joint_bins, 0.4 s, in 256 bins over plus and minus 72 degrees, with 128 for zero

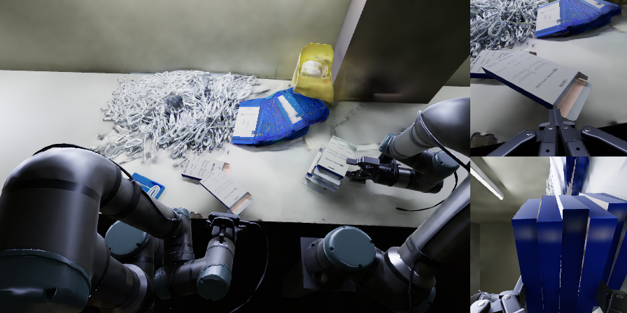R joints -123 -122 -118 -117 157 -87, 330 -383 85, 20 98 -3, -2 -3 -100, 78. L joints -168 -95 -160 3 139 -65, 127 34 81, 79 -5 -61, -8 -100 -2, 1. Camera -189 -13 939, 54 4 -84, 5 -100 -1

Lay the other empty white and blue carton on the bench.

128 129 127 133 128 133 255 135 144 131 75 129 84 0
